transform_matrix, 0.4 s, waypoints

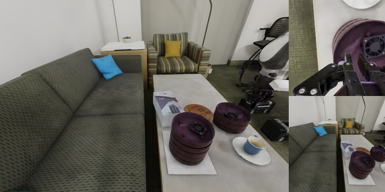R 632 -137 155, 0 8 -100, 23 97 8, 18. Camera 264 472 547, 82 -13 -55, -17 -98 -3
matrix: -0.974 0.226 0.002 0.632 0.226 0.971 0.081 -0.137 0.017 0.080 -0.997 0.155; gripper: 0.018

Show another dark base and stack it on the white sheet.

matrix: -0.982 0.190 0.006 0.647 0.190 0.979 0.070 -0.161 0.008 0.070 -0.998 0.132
